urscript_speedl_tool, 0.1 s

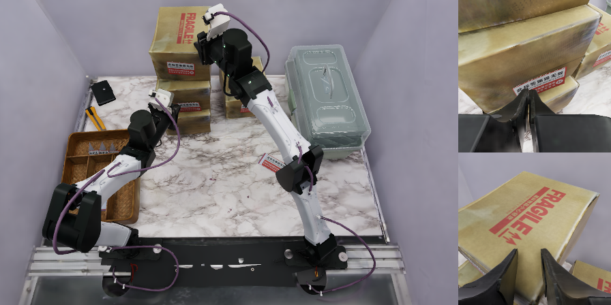R -80 589 670, -57 0 82, 82 -3 57, 25. L -171 767 564, 37 8 92, 93 1 -37, 0. Camera 982, 1 89 46, 100 -1 0

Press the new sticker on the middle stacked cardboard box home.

speedl(in_tool([0.000, 0.000, 0.000, 0.00, 0.00, 0.00]), a=5) # right
rq_move(174) # right
speedl(in_tool([0.001, -0.007, 0.001, 0.00, 0.00, 0.00]), a=5) # left
rq_move(255) # left
